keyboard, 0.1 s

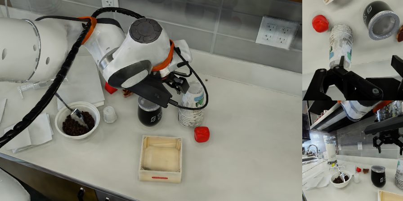R 50 783 699, 19 92 35, -85 -3 53, 89. Camera 999, 0 78 63, 100 0 0

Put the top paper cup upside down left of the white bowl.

> d10 w2 i1 l1
